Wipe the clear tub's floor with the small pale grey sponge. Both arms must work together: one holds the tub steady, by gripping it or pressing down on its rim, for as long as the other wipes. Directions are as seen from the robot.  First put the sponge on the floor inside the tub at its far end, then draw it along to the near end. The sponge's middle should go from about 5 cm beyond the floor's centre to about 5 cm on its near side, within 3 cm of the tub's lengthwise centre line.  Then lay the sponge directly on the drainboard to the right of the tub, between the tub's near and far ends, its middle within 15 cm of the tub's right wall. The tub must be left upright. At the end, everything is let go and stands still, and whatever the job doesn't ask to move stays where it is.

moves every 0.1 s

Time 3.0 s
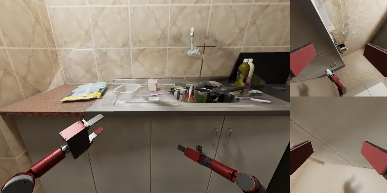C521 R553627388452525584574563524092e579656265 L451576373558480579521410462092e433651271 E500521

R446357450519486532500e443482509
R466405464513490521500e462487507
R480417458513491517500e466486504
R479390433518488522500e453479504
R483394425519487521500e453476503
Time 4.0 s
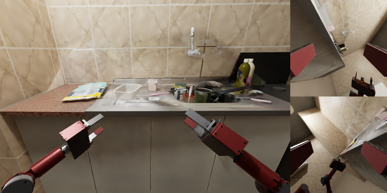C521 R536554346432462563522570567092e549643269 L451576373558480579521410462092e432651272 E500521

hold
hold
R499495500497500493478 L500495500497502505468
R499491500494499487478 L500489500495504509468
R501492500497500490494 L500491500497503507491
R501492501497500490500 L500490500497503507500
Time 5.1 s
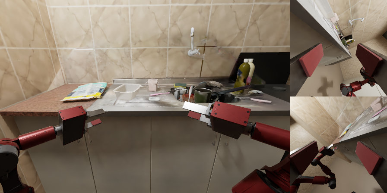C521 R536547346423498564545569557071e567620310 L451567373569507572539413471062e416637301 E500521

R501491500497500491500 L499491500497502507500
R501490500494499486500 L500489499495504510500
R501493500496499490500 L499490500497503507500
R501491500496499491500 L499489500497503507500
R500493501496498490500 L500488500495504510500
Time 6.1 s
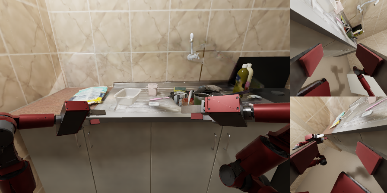C521 R536552347426532559564558550071e576602325 L452571372571533563557421477062e405624315 E500521

R500492499496500492500 L500493499497502505500
R500494499497501495500e493479499 L500494500
R500493500498499494500 L500492500497502505500
R501493500497499492500 L500494500497503505500
R500492500496499492500e478471495 L499489500497503506500
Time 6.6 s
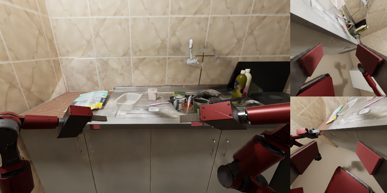C521 R536561347431545556571552547071e573602324 L451578372570541558562425478062e402625314 E500521

R500492499496499493500 L499493500497502505500
R499493499496500496500 L500494500
R500494501497500494500 L500493499497502505500e500479502
R500494500497500493500 L500494500498502505500
R500492500497499491500e475473492 L500489500497503506500
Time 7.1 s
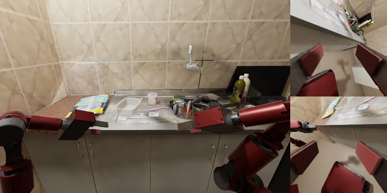C521 R536568347436556553577545545071e569602323 L451586372568550553568430479062e400625314 E500521

R501492500497499492500e476475493 L500493499497502505500
R498494497496500497500 L499494500
R500495500497499494500 L499493500497502505500
R500494500497499493500 L500493500497502505500
R500491500496500492500e476474491 L500489500497502506500
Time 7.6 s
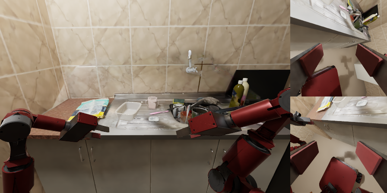C521 R536575346444567548582537544071e564601321 L451592372565558549573435480062e398624315 E500521

R501493500496500492500e477477491 L499494499497502505500
R498494498497499497500 L499494500
R500494499498499494500 L500493500497502505500
R501494499497500493500 L500494499497502505500
R501491500496499491500e478476490 L499489499497503506500
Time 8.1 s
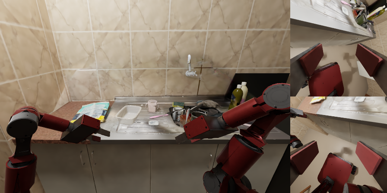C521 R537581346452576544586529543071e558601319 L451597372562566543578440480062e397623316 E500521

R500493500496499493500e478479490 L499494500497502505500
R497494498497501498500 L500494501
R500495500498500493500 L500493499497502506500
R501494500497499492500 L500494499497502506500
R501491500496499491500e480477490 L500489500497503506500
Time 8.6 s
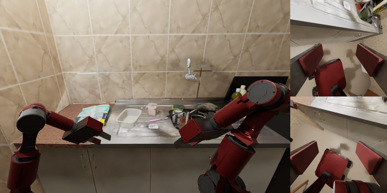C521 R536585346460583539588523542071e553600317 L451601372558572539581446480062e396620318 E500521

R501493500496499493500e478481489 L500493500498502504500
R499495498497501498500 L500494500499501502500
R501493499496500492500 L499494499497502506500
R501491500495499487500 L499488500495504510500
R499489499495499491500 L500489500497503506500
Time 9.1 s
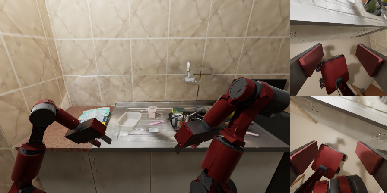C521 R537590346474591532590511542071e544599312 L451606372550581531586455478062e396616321 E500521

R500492500497500497500e486484491 L500494500
R501492500496499492500e483482488 L499493500497502505500
R500489498494499486500 L499488499494504510500
R500490499496499491500 L499488500497503507500
R499494500498500497500e490489493 L500494500
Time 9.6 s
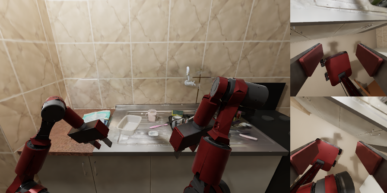C521 R537594345488596525590500543071e539598308 L451609372543587525590462477062e396613323 E500521

Re492495494
hold
hold
hold
hold
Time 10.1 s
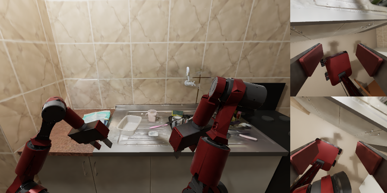C521 R537594345488596525590500543071e537598306 L451610371543587524590462477062e396613322 E500521

hold
E500621
E500621
E500577
E500521
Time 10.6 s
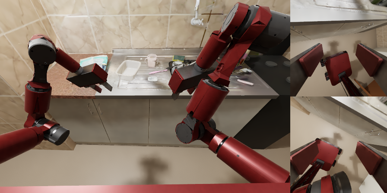C545 R537588342488596525590500543071e537591304 L451604368543587524590462477062e395607319 E500545

hold
hold
B505502500
B510504500
B514505500
B517507500
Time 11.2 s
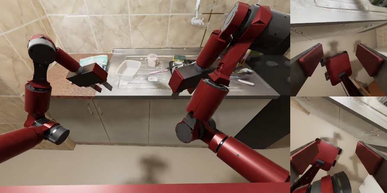C545 R537588342488596525590500543071e537591303 L451604368543587524590462477062e395607319 E500545

B518507500
B518507500
B518507500
B518507500
B518507500
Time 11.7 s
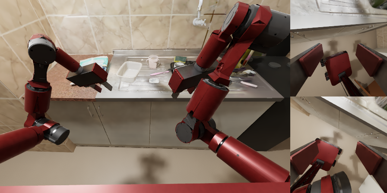C545 R537588342488596525590500543071e537591303 L451604368543587524590462477062e395607319 E500545

B518507500
B518508500
B518508500
B518508500
B518507500
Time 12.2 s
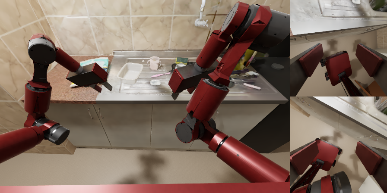C545 R537588342488596525590500543071e537591303 L451604368543587524590462477062e396607319 E500545

B518507500
B518507500
B518507500
B518507500
B518507500
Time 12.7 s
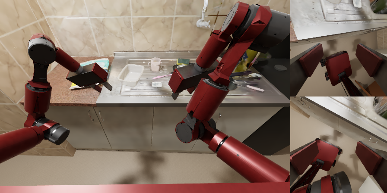C545 R537588342488596525590500543071e537591303 L451604368543587524590462477062e396607319 E500545

B518508500
B518508500
B518508500
B518507500
B517507500
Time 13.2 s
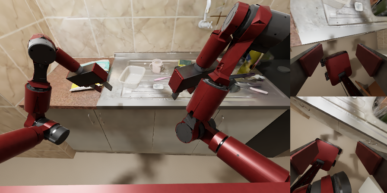C545 R537588342488596525590500543071e537591303 L451604368543587524590462477062e395607319 E500545

B517507500
B517507500
B518507500
B518507500
B518507500
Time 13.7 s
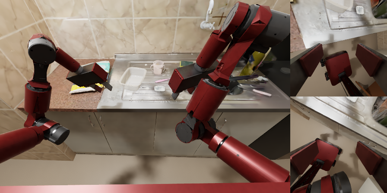C545 R537588342488596525590500543071e537591303 L451604368543587524590462477062e395607319 E500545

B518508500
B518508500
B518508500
B518507500
B518507500
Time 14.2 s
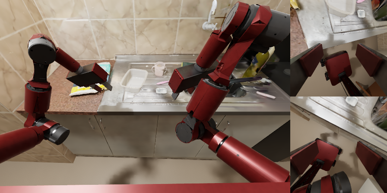C545 R537588342488596525590500543071e537591303 L451604368543587524590462477062e395607319 E500545

B518507500
B518507500
B518507500
B518507500
B518508500
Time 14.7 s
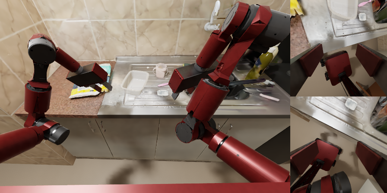C545 R537588342488596525590500543071e537591303 L451604368543587524590462477062e395607319 E500545

B518508500
B518508500
B518507500
B518507500
B518507500
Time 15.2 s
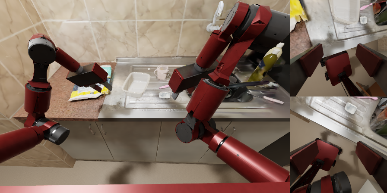C545 R537588342488596525590500543071e537591303 L451604368543587524590462477062e396607319 E500545

B517507500
B517507500
B517507500
B518508500
B518508500
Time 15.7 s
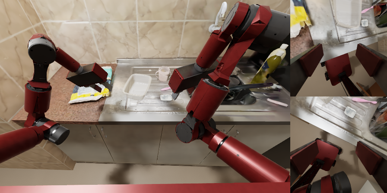C545 R537588342488596525590500543071e537591303 L451604368543587524590462477062e396607319 E500545

B518508500
B518507500
B518507500
B518507500
B518507500
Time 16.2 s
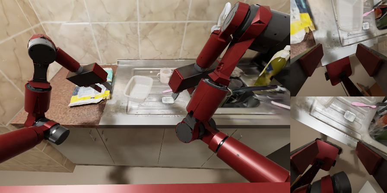C545 R537588342488596525590500543071e537591303 L451604368543587524590462477062e396607319 E500545

B518507500
B518507500
B518507500
B518508500
B518508500
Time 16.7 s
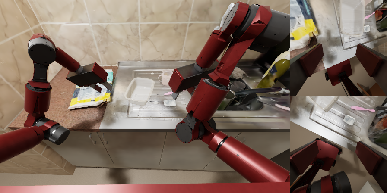C545 R537588342488596525590500543071e537591303 L451604368543587524590462477062e396607319 E500545

B518508500
B518507500
B518507500
B518507500
B518507500
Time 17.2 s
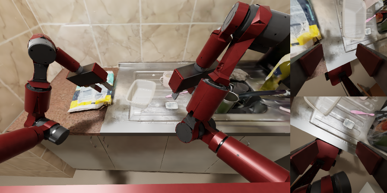C545 R537588342488596525590500543071e537591303 L451604368543587524590462477062e396607319 E500545

B518507500
B517507500
B517508500
B517508500
B518508500
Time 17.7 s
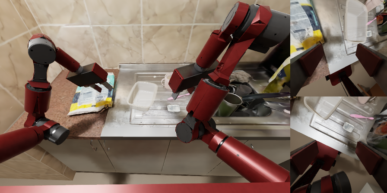C545 R537588342488596525590500543071e537591303 L451604368543587524590462477062e396607319 E500545

B518507500
B518507500
B518507500
B518507500
B518507500
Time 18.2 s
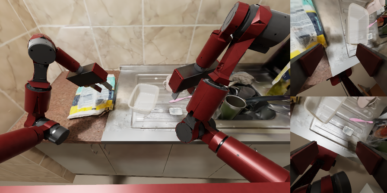C545 R537588342488596525590500543071e537591303 L451604368543587524590462477062e396607319 E500545

B518507500
B518508500
B518508500
B518508500
B518507500
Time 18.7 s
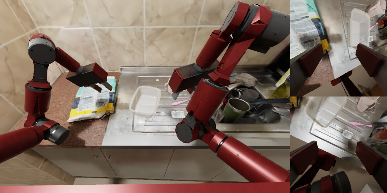C545 R537588342488596525590500543071e537591303 L451604368543587524590462477062e396607319 E500545

B518507500
B518507500
B518507500
B518507500
B518507500
